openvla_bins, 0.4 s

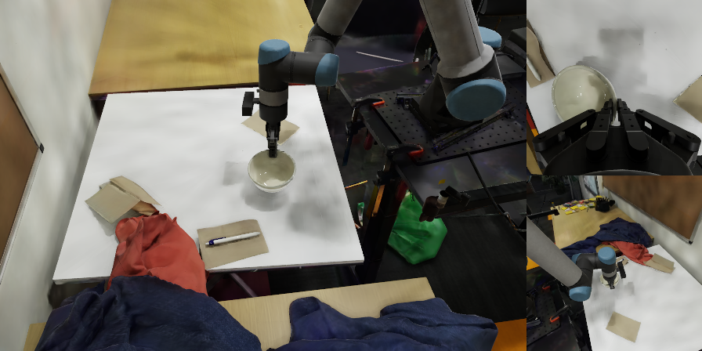R 27 -71 1199, 1 80 60, 6 -60 80, 8. Camera 912, 0 -69 -72

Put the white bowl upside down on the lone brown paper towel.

128 115 120 152 139 135 0
